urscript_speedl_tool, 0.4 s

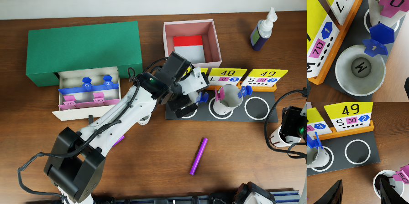R 386 658 217, 12 78 61, 98 1 -20, 37. L 113 751 313, 50 83 26, 40 4 -92, 97. Camera 897, 1 93 36, 100 -1 0

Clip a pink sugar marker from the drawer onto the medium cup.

speedl(in_tool([0.000, 0.000, 0.000, 0.00, 0.00, 0.00]), a=5) # right
rq_move(156) # right
speedl(in_tool([-0.052, -0.026, -0.032, -0.02, -0.08, 0.04]), a=5) # left
rq_move(16) # left
